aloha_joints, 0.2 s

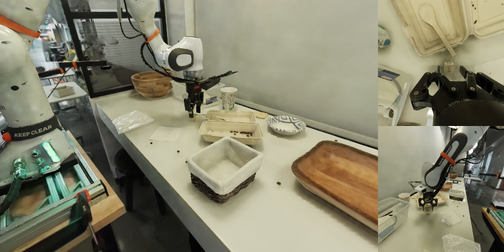R joints -2 35 -4 -115 4 150 -115, 594 -67 37, 0 0 -100, -96 -27 1, 65. Camera 19 -688 405, 58 68 -46, 74 -67 -5
[-0.036, 0.609, -0.073, -2.008, 0.073, 2.623, -2.009, 0.73]

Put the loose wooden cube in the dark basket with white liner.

[-0.036, 0.636, -0.072, -1.995, 0.075, 2.639, -2.002, 0.74]
